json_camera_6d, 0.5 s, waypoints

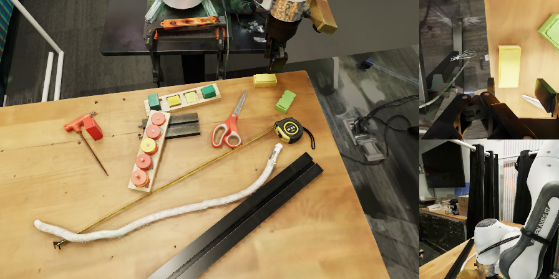R 164 -208 731, -1 45 90, 5 89 -44, 48. Camera 642, 1 -45 -89
{"arm": {"position": [0.164, -0.208, 0.731], "rotation": [0.999, -0.037, 0.032, 0.048, 0.895, -0.444], "gripper": 0.048}}

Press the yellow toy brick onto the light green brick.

{"arm": {"position": [0.166, -0.206, 0.732], "rotation": [0.999, -0.040, 0.032, 0.050, 0.896, -0.442], "gripper": 0.048}}
